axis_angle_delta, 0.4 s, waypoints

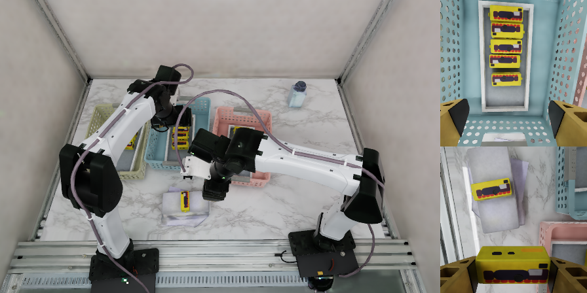R 166 29 169, 10 29 -95, 98 -19 5, 60. L 398 126 155, 32 -12 -94, -9 -99 9, 72. Camera -118 41 856, 50 -7 -86, -11 -99 1

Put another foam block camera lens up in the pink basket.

right position: 7.9 -5.0 -0.2; rotation: 0.20 0.10 -0.98 43.6; gripper: 4.9
left position: 0.0 -0.1 2.3; rotation: -0.35 -0.93 -0.11 3.4; gripper: 9.0
